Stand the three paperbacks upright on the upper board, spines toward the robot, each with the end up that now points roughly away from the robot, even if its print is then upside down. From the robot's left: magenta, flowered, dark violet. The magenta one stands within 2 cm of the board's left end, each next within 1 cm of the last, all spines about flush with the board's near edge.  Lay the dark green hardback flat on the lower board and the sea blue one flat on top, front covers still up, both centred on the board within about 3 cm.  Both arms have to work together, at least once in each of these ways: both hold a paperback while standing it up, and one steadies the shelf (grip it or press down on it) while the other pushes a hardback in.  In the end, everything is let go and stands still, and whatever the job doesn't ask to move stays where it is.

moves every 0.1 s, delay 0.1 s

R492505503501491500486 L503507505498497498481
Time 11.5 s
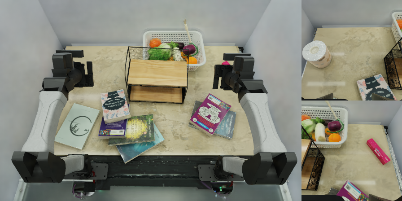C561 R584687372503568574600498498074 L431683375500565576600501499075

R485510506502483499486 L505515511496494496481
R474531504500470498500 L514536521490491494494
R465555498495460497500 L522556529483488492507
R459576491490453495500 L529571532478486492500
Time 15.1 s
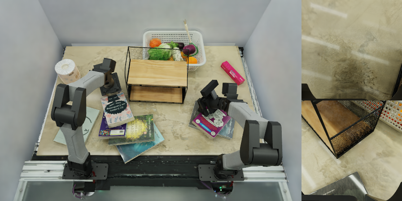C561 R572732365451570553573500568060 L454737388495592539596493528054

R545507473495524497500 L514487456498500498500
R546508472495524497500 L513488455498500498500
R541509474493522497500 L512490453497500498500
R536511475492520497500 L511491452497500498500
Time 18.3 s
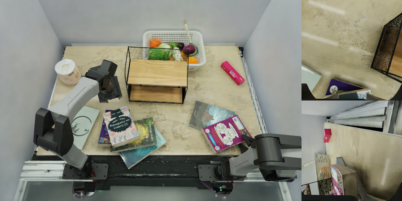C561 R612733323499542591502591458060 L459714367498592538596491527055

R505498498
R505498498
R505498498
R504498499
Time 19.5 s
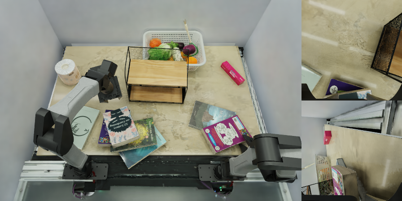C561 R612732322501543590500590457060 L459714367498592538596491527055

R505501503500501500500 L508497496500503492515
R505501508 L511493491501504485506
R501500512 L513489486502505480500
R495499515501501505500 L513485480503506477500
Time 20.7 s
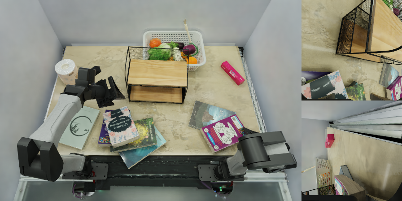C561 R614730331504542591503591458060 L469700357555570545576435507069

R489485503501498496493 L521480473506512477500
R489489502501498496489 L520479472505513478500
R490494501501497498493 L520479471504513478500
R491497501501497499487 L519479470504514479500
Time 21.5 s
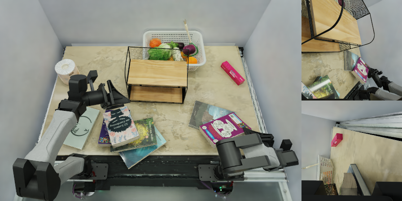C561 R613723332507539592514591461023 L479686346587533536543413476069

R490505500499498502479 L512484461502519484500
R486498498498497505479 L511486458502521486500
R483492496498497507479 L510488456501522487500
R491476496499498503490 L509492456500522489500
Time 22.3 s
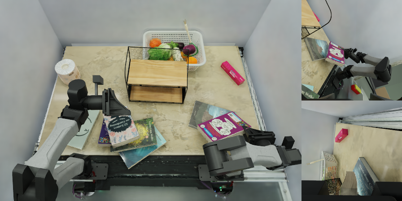C561 R609713331505540591517590460021 L485675329600506504507411455069

R444457535517479510490 L501506485495505499500
R421461529517471518490 L501506488496503500500
R409467520513467524490 L501506489497502500500
R407468508509464525490 L502506490498502500500
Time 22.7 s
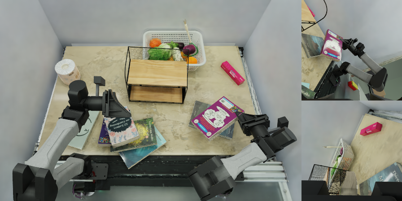C561 R595700343485522596540591486021 L485675327600505500505410456069

R408468499505463524490 L502507490498502500500
R413469489502462522490 L501505494
R417469484501462519490 L500503497
R423470482501464516490
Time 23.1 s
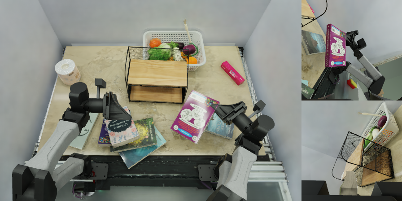C561 R565686344442502581532592521021 L485676325600505499504409458069

R427471483500466513490
R430475488499470512490
R431474494502473510490
R439477501501480508490
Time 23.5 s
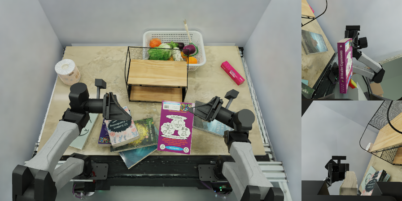C561 R538678335411489544510591541021 L485677325600505498504409458069

R447480505499485506490
R466486509497494505490
R480489510497499504490
R492489511498503503490
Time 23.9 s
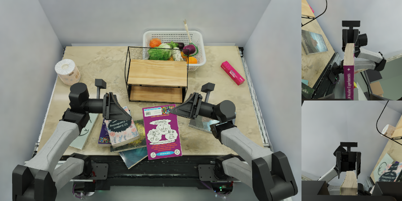C561 R522676333404486524498591542021 L485677325600505498504409458069

R495488510499503503490
R496488509499503503490
R496489509499503503490
R496489509499503503490
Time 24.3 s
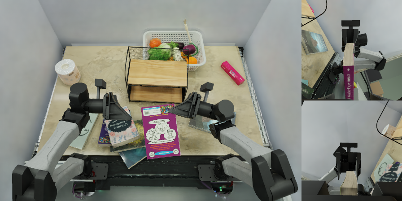C561 R521676333404486524498591542021 L485677325600505498504409458069

R496489509499503503490
R498490507499502503490
R499493504
R499497502
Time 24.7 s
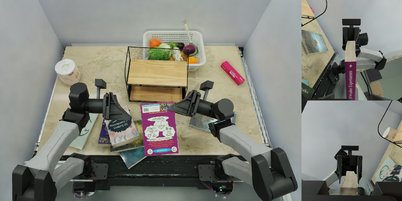C561 R520674335405484527496591542021 L485677325600505498504409458069

hold
hold
hold
hold
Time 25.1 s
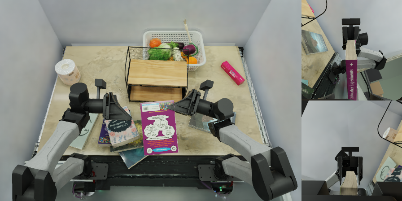C561 R520673336405484527496591541021 L485677325600505498504409458069

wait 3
L504500500500499500500
L508500501500497500500
L516503497498496500500
L521506495496495500500
L525507496494495500500
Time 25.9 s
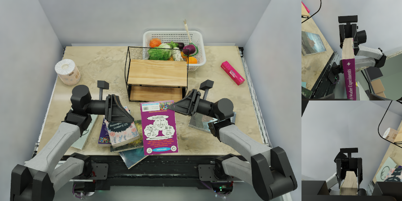C561 R520673336405484527496591541021 L489677321600504495501411454069

L527506499494494501500
L529504504494494501500
L530504509495493501500
L527506510494494501460
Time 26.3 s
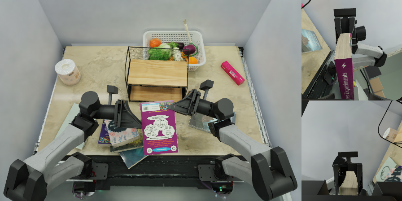C561 R520673336405484527496591541021 L497678318600503494500411455069

L524505509495494502460
L517503508495495502460
L511500508497496501467
R500502500 L508497506498497500477
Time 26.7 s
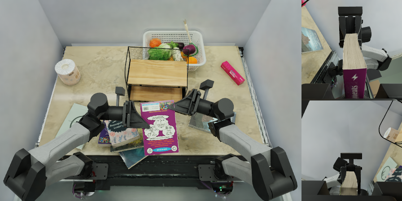C561 R520673336405483526495591541021 L503681318600504495502409458023

R500502500 L507497506498497500478
R499502499 L507497506498498500479
R499502499 L507497506498498500479
R499502499502501499490 L506498505499498501490
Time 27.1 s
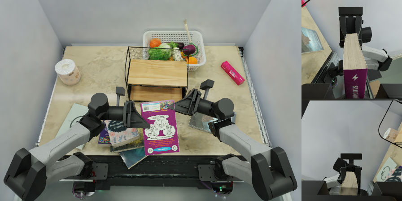C561 R521673336405483527496591541021 L503681318600505496502409458022

R498501499503501499490 L506499505501498501490
R497493499511501499490 L504498507508498503490
R496486499519502500490 L502496509516499503490
R495474498528502502490 L500487512527499503490
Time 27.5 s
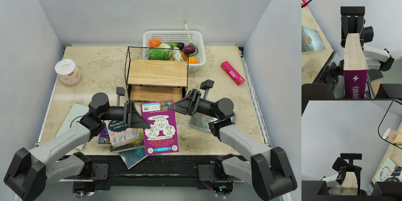C561 R520673336405483526497589545021 L503682319600507496504410456022

R494467497535502503490 L499481516534499502490
R493465497538503503490 L498478518538499501490
R493466497539503503490 L497478520539499501490
R493469495540503503490 L497477519540499501490
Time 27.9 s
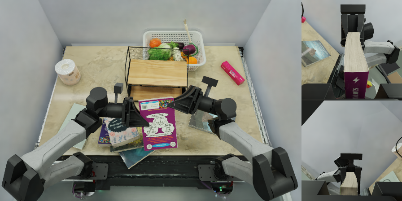C561 R519664335406473520495571570021 L502678321599511497506428431022

R493471494540503503490 L497476519540499501490
R493473492540502503490 L496476519540499501490
R492475492540502503490 L496475519540499501490
R492479491538502503490 L496474517538499501490
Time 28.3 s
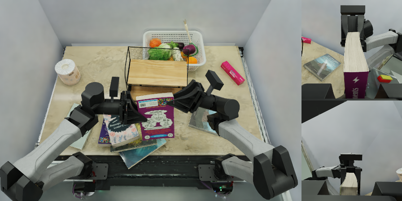C561 R518654333407464507493535593021 L500672325599513502507464407022

R492481491536502503490 L496474515537500501490
R493487493528502503490 L497476512529500500490
R494491495521502502490 L499477509522500500490
R495496498513501501490 L500482506514500499490
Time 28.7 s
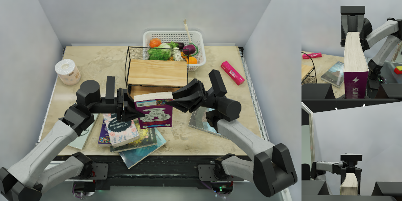C561 R516649330408461497493509599021 L498668328599514506507491401022

R496498499509501501490 L501484505509500499490
R496500500506501501538 L502486503506500499490
R497500500504501501538 L502486503505500499490
R497501500504501500534 L502486503504500499490
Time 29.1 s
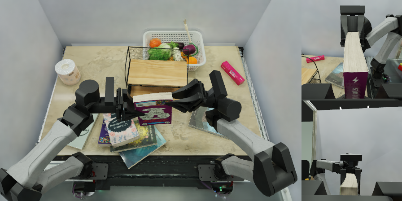C561 R515647329409460493492501600046 L498668328599514506506497400022

R499505503502502499512 L501484504504499498490
R499506503 L500483503504499497490
R500505502 L500485502504499498490
R500505501 L500491501
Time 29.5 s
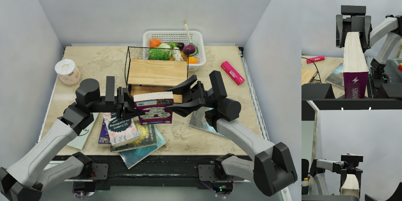C561 R515647330408460494494498600058 L499665329599513506507499400022

R500505501 L500495501
R500509501498499495500
R501514501496498492500
R508515500498498485500
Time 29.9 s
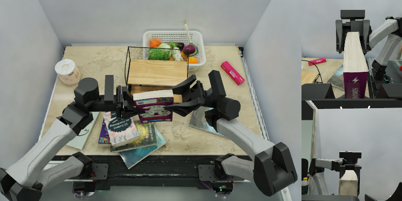C561 R515649331407463495494503600058 L499664329599513507507500400022

R514513498501497480500
R521501495508497481500 L499501502500496500490
R523491491515496484500 L499503506499492501490
R521490490516496487500 L496504507499483502490
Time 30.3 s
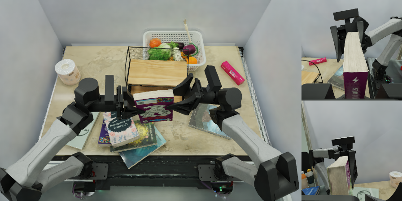C561 R519655333401484498495516599058 L499664330599513510510501400022

R518491491516496489500 L494506506499475502490
R515492493516496491500 L488507505498469501490
R514490494517497493500 L482511509497464501490
R512489495518497495500 L475516519494459500490
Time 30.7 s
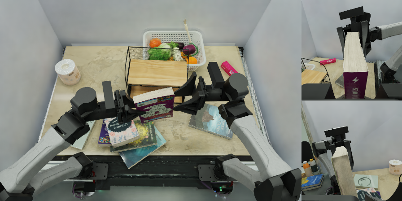C561 R523655332400497496496518598058 L498661327596511526525505403022

R511487496519497497500 L471518528494455499490
R510487498519497497500 L465518536494452498490
R509488500517497497500 L461517539494450497490
R507487504518497498500 L459515544494448497490
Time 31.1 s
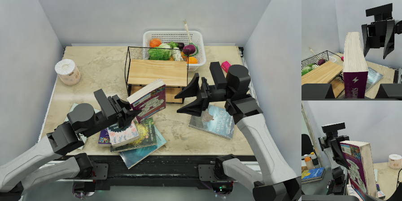C561 R526655329400506494495516599058 L493661330581509558558502418022

R506486508518498499500 L458514545494446496490
R504485509517499501500 L465514546496448498490
R503485509515499502500 L471513544497451499490
R503489505509499502500 L480511535498462501490
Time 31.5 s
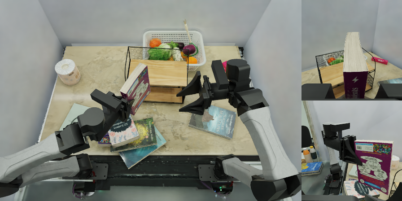C561 R528652330401510494494504600058 L485665343542512590591500458022

R502492503505499502500 L486505525499472500490
R502493502503499502500 L490497514501482497490
R502494501 L492493508502489496490
R502493501 L493494504501493496490
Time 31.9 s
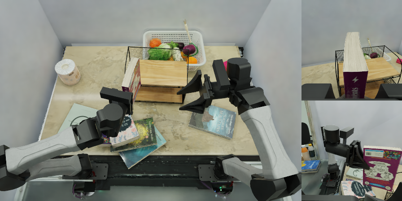C561 R528652331401510494494501600058 L483668349523514596597503477022

R502493501 L496496503501495497490
R501494500 L497497502500497497490
R501497499 L498498502500497498490
L499499502
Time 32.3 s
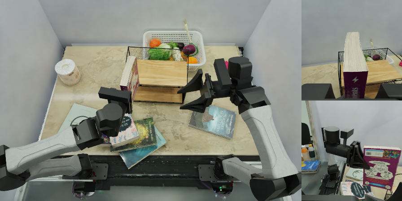C561 R528651331401509493493500600058 L482666349520513597598501480022

L499500502
hold
hold
hold
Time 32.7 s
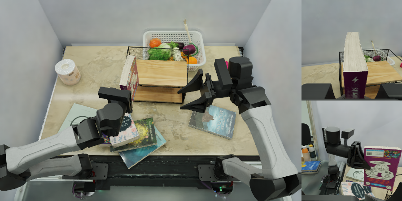C561 R528650331401508493493500600058 L481666350519513597598500481022

hold
R497504501493501498500 L502502506499498499490
R494509501487502497500 L504504512497496498490
R486522500474502494500 L507506527496493497490
R479536497461502491500 L509507539495491497490
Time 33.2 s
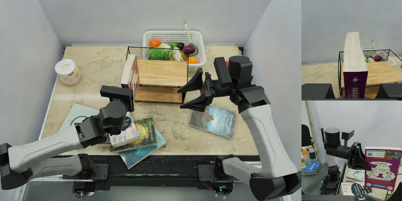C561 R527650332401508493493504600058 L483667353514514598599499486022

R474552495450502487500 L508508545496494498490
R472560495444503484500 L508507545497498498490
R471560495444504482500 L504506543
R471557493444505481500 L503504542499503500490
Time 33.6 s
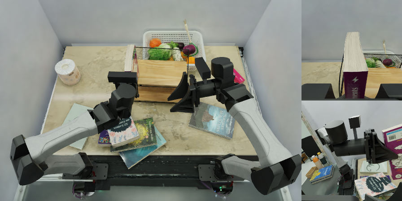C561 R519661331402513486493542590058 L484670367505517598600497495022

R471557492445505479500 L501506539499504501490
R471557492445506477500 L501507536499505503490
R470559492447507475500 L499508529499505503490
R470560493449507474500 L499507524499504503490
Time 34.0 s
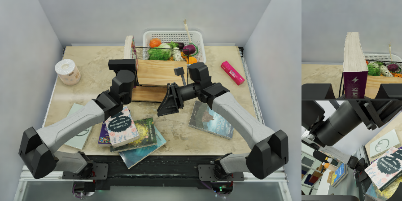C561 R508677329405522477507585553058 L482672382503518598600496497022

R471562493451507473500 L499505517499504502490
R471564494452508471500 L499503512500503502490
R474566494459507474500 L500500507500503501490
R475565496466506477500 L501500504500503502490
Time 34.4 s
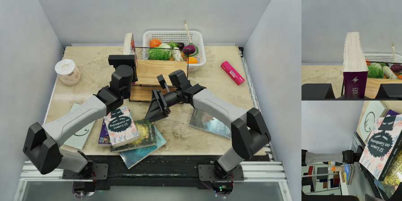C561 R499692329410531469528595515058 L481674386503519598600497497022

R484561494476504482500 L502500502500503501490
R491559491483503486500 L502499502500503501490
R498548488489502490500 L501499502500503501490
R502540485490501490500 L501499502500503501490
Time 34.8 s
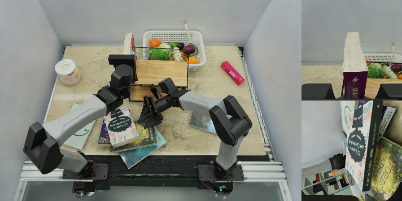C561 R493710331413535465540592493058 L481674387504519598600497496022

R504529485492501491500 L501499501
R503522487495501493500
R503518489496500494500
R503517489496500494500
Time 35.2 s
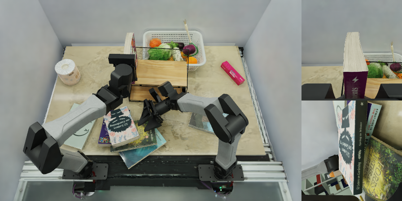C561 R493713330414536465542590490058 L481674387506519598600498495022

R503516489496500494500
R503516489496500494500
R503514490496500495500
R502510494497500496500
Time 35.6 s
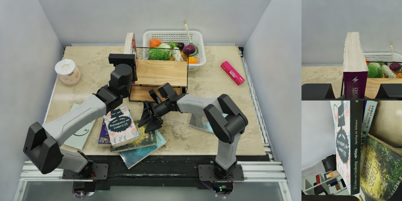C561 R493715328415538464544589489058 L482674387506519598600498494022

R501505497
hold
hold
hold
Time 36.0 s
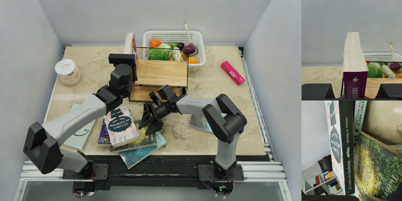C561 R494717327416539463547588487058 L482674387506519598600498494022

hold
L500500500
L500501501
R498499501 L499502501500500500525
R497499502501501501500 L498505501500500500525
R490501502 L498506501499499501524
R484503503 L497513498497500503500
R479505501 L497516497496500503500
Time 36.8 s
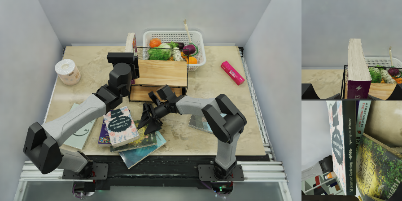C561 R492717327415539464545588488058 L482671388507515599600495494047

R476504503 L497517496496500504500
R473500506 L497517490496501504500
R470498509 L497517484495503504500
R471498508 L496518475495504504500
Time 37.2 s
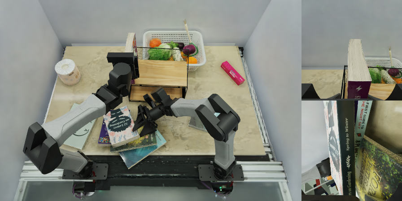C561 R485720326416539462546588487058 L481669388507514599600494494047

R472498508502501500500 L495523468494506505500
R479494508 L494537463490506505500
R483490509502500501500 L493548461485507505500
R488482511503500502500 L478559464476500500500
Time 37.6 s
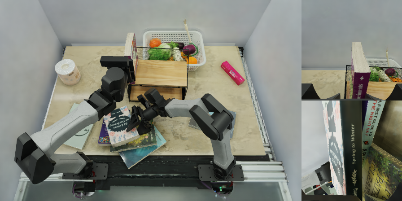C561 R480721325417540462548587486058 L479668380510515598599493491047

R489475513504500503500 L464565466470494495500
R490474513505500505483 L452563469467485487500
R491474512507500506483 L443559470467478482500
R492475511507500506485 L447553467468473479500
